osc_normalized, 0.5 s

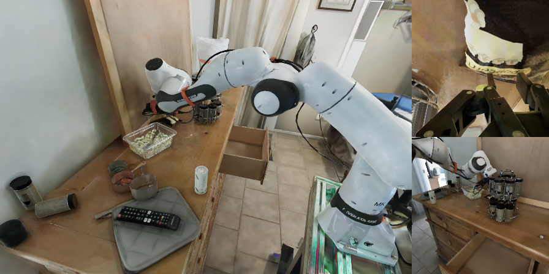R 838 -168 45, 19 -48 -85, 94 34 2, 31. Camera 238 597 515, 38 -76 -54, -88 -48 5

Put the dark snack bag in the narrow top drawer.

[-0.060, 0.057, 0.290, 0.101, -0.085, -0.014, -0.71]
